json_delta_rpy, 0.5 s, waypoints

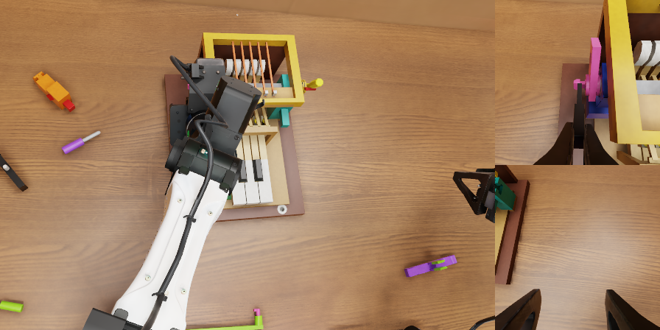R 296 -331 253, 60 22 -77, 15 -98 -16, 50. L 443 117 172, 69 5 -72, 6 -100 -1, 8. Camera 140 206 860, 27 -23 -93, -6 -97 23

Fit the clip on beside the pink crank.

{"right": {"position": {"x": -0.3, "y": -0.5, "z": -0.4}, "rotation": {"roll": -0.1, "pitch": 0.1, "yaw": 0.0}, "grip": 0.53}, "left": {"position": {"x": 5.9, "y": -2.4, "z": 0.0}, "rotation": {"roll": 0.4, "pitch": 1.6, "yaw": 0.0}, "grip": 0.00}}
